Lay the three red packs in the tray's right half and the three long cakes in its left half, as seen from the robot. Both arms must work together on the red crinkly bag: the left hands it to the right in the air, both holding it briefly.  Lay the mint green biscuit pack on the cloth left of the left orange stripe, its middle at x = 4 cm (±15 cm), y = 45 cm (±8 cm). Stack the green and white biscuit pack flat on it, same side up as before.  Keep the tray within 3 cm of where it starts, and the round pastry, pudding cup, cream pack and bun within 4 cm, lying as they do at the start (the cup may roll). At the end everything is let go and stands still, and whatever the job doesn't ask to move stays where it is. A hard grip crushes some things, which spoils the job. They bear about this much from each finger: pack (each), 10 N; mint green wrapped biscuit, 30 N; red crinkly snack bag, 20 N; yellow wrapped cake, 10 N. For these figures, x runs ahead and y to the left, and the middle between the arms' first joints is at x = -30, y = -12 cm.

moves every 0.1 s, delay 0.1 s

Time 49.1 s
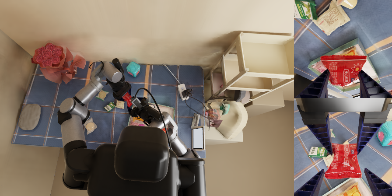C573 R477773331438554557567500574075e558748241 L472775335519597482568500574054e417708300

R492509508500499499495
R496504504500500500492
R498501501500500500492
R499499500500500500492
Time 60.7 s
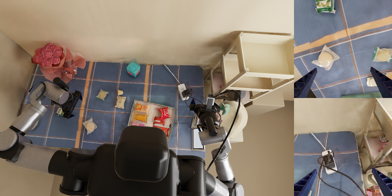C573 R586751329506554584600500493103e595725209 L396768318500600501534500594103e370683260

hold
hold
hold
hold
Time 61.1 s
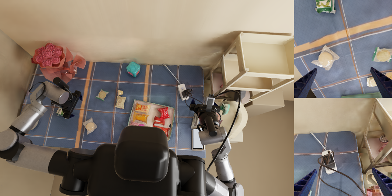C573 R586751329506554584600500493103e595725209 L396768318500600501534500594103e370683260

hold
hold
hold
hold
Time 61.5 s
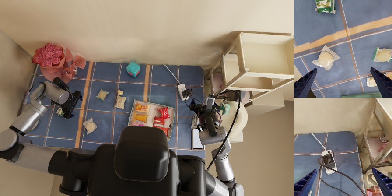C573 R586751329506554584600500493103e595725209 L396768318500600501534500594103e370683260

done
